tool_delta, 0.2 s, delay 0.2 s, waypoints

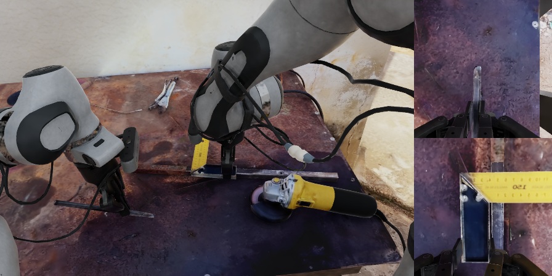R 38 652 614, -2 100 -2, 10 2 99, 39. L -207 623 468, 24 96 -11, 13 -15 -98, 13. Camera 710, -2 66 75, 100 3 0

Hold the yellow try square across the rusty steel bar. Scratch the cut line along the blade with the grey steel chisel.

R511495516497498500461 L518480480509495457487
